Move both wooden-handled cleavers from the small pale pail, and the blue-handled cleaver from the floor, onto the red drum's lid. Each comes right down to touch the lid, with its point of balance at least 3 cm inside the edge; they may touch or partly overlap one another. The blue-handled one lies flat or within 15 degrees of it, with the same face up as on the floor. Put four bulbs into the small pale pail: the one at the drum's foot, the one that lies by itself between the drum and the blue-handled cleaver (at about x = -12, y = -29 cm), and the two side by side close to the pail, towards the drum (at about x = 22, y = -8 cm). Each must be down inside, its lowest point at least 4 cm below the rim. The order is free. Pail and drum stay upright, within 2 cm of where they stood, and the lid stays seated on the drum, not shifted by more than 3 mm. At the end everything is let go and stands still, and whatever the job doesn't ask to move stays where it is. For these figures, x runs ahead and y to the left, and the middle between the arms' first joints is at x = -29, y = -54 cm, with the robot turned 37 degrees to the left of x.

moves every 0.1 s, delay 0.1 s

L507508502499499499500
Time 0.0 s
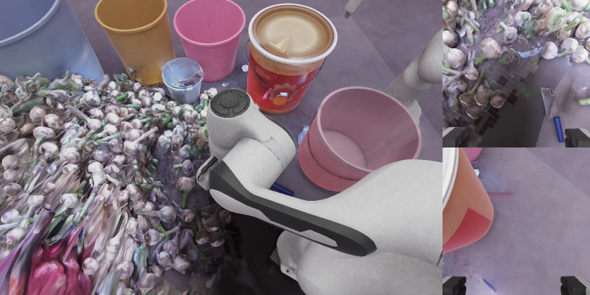C564 R622638453493599509562497579079e718569374 L504654307501600497567502574079e590565234

L513515504497498498500
L529533509494496495500
L542549513491494493500
L554564517490492490489
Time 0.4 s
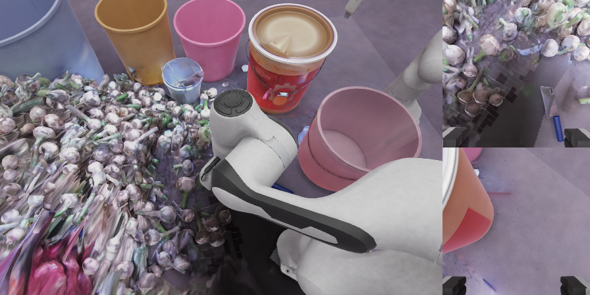C564 R622638453493599509562497579079e718569374 L509658308503600493566503575078e589565235

L559573518489492489489
L561577517490491488486
L562578515490491488495
L561575513492491489486
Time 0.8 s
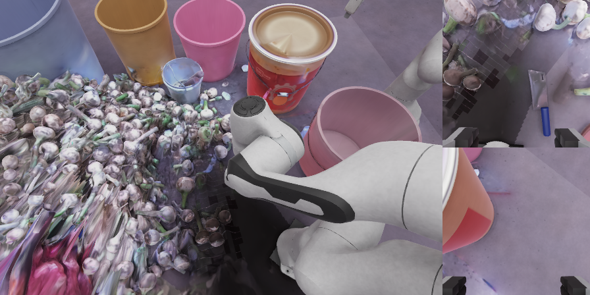C564 R622638453493599509562497579079e718569374 L526677313512598485560504580048e582562242

L560572510493492489500
L555563507495493491500
L549556504496494492500
L539544502497494494500
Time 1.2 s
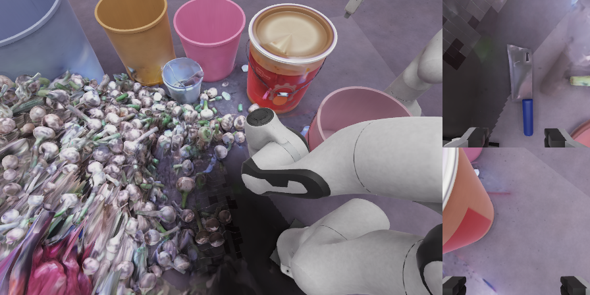C564 R622638453493599509562497579079e718569374 L542695316522596483555503583046e572559255

L531534500498495496500
L520523499498496497500
L513514499498497499500
L508509498
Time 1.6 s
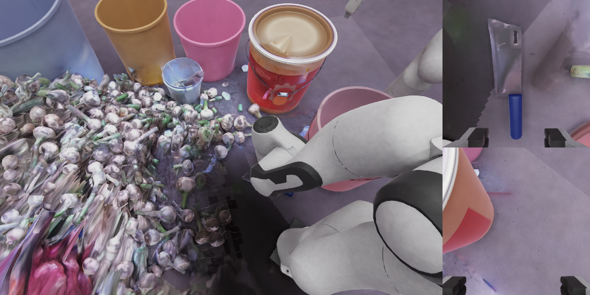C564 R622638453493599509562497579079e718569374 L548702316525595482553502585046e567559262

L507506499
L506505499
L506505499
L506505499
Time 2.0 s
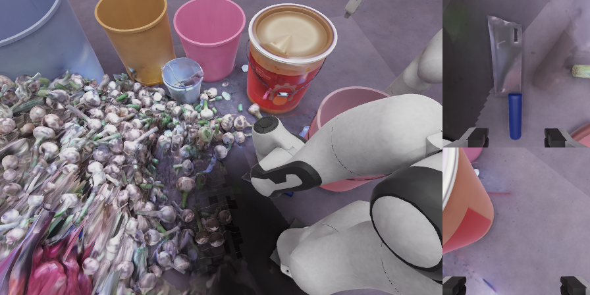C564 R622638453493599509562497579079e718569374 L549702316525595482552502585046e566559263

L505505499
L503504498
L501503499
hold
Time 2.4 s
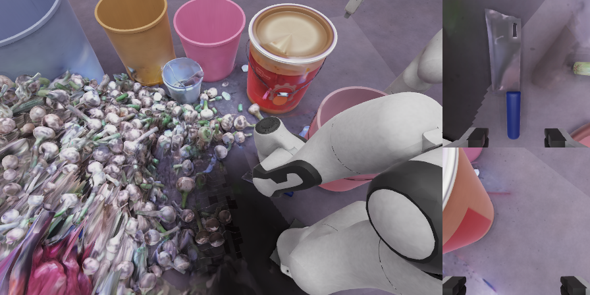C564 R622638453493599509562497579079e718569374 L550704316526595481551503586046e566559264

hold
hold
L499498501
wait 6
L500508502500501498500
L501518503499501496500
L502529504498501495500
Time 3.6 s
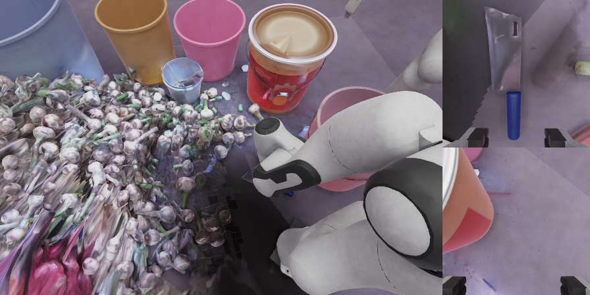C564 R622638453493599509562497579079e718569374 L550704316526595482551503586046e564560267

L504538505497501493500
L506540500498502494500
L507538495500502496500
L507533490501502499500
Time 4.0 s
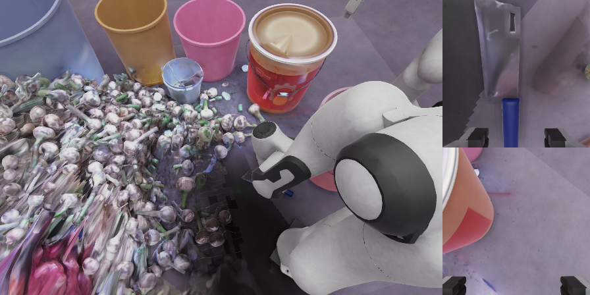C564 R622638453493599509562497579079e718569374 L551713316529594481551502586046e558562276

L507528487502502502500
L507523488502503502500
L507519489502503502500
L506516491501503501500
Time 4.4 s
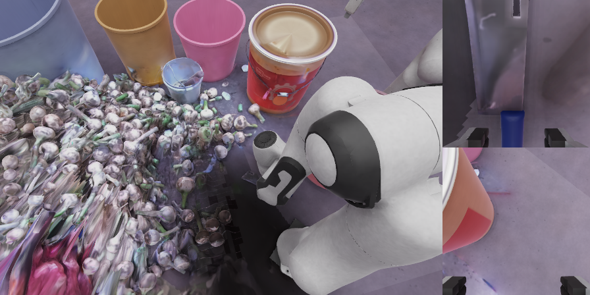C564 R622638453493599509562497579079e718569374 L552719313527595483550501586046e554565284

L504514493
L503512495
L503511496
L502509497
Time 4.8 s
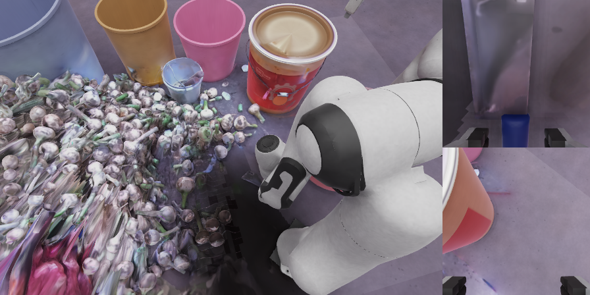C564 R622638453493599509562497579079e718569374 L553722312526595483551502586046e552567287

L502507498
L502506498
L501505499
L501505499
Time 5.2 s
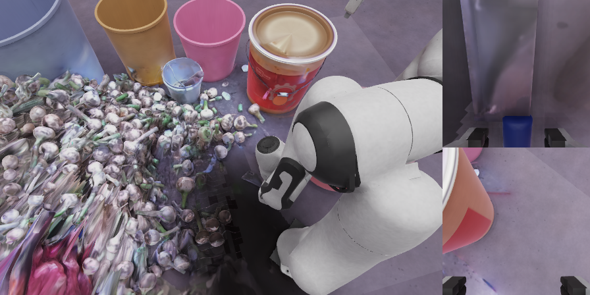C564 R622638453493599509562497579079e718569374 L553722312526595483551502586046e551567289

L501504499
L501504499500502499460
L501503500500501499460
L500502501500500499468
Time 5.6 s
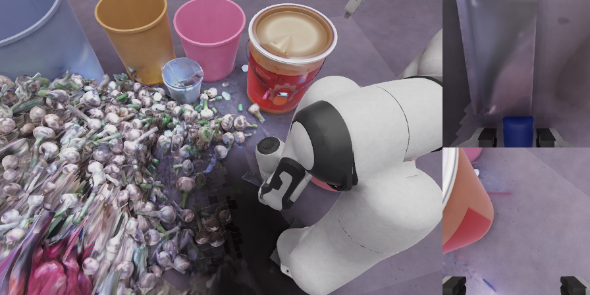C564 R622638453493599509562497579079e718569374 L554723311526595483552501585024e551568289

L500502501500500499478
L500502501500500499478
L500502501500500500478
L500502501
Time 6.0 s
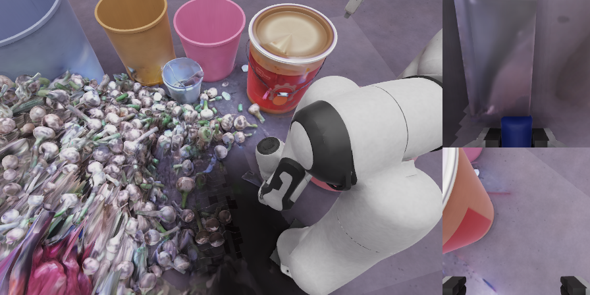C564 R622638453493599509562497579079e718569374 L554723311526595483553501585024e551568289

L500502501
L500502501
L500502501
L500502501
L500502501
L500502501
L500502501
L500502501
L500502501
L500502501
L500502501
L500502501
L500490503
L499479506500500499490
L497457517499501498490
L494434527498502497490
L488417541499503498490
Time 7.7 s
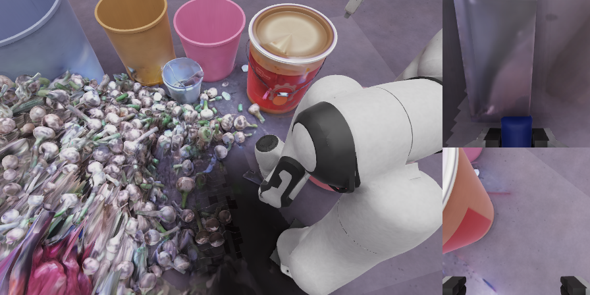C564 R622638453493599509562497579079e718569374 L555719315531593480554500584024e554566284

L483406548500503500490
L483404549501504503490
L484406547500504505490
L485409544500504507490
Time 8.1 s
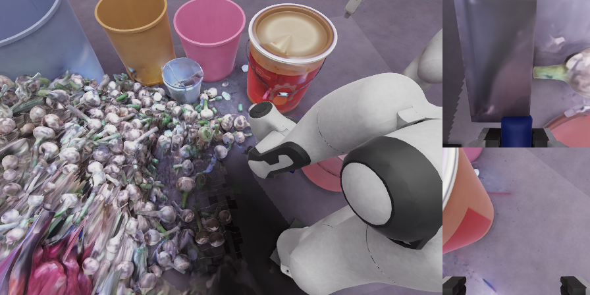C564 R622638453493599509562497579079e718569374 L552695333534592481558495582024e563560270

L486411541500504509490
L486412540501504510490
L487411539501504512490
L488411539501504512490
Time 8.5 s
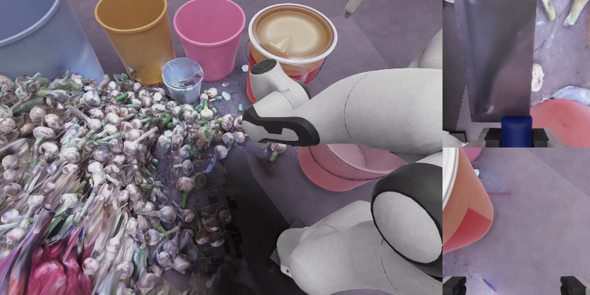C564 R622638453493599509562497579079e718569374 L549672349529594484562494578024e567559263

L490411540501504513490
L494412542501505513490
L496413544500506513490
L500419550499507511490
